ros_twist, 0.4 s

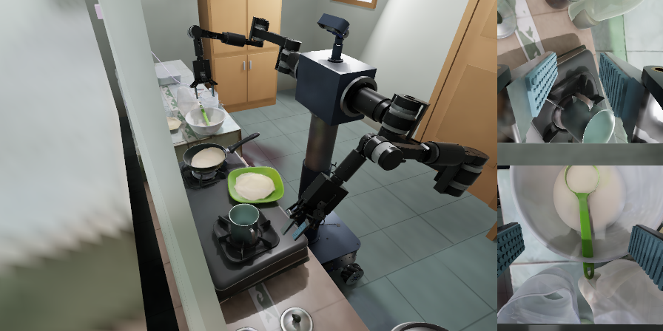R 462 -508 380, 2 26 -97, 100 -3 1, 84. L 489 539 365, 61 -2 -79, 76 -24 60, 39. Camera 835 1037 1057, -31 -74 -59, -92 38 0

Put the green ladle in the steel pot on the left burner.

right_twist: {linear: {x: 0.028, y: -0.008, z: -0.075}, angular: {x: 0.04, y: 0.02, z: 0.18}}
right_gripper: {position: 0.084}
left_twist: {linear: {x: 0.000, y: 0.000, z: 0.000}, angular: {x: 0.00, y: 0.00, z: 0.00}}
left_gripper: {position: 0.041}
